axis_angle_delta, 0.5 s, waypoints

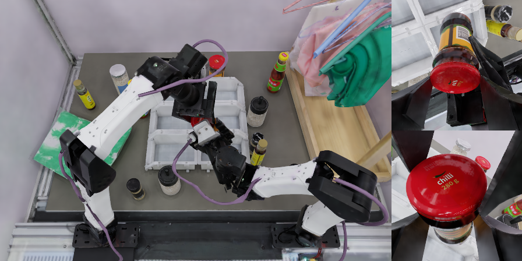R 293 -14 193, 94 34 -4, 32 -84 43, 58. L 286 9 248, 26 -37 -89, -27 -91 31, 65. Camera -166 7 969, 49 2 -87, 0 -100 -2

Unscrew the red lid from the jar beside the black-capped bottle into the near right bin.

right position: 0.0 0.0 0.2; rotation: 0.91 0.04 0.42 0.5; gripper: 1.7
left position: 0.0 0.3 -0.1; rotation: -0.25 0.40 0.88 17.4; gripper: 2.4
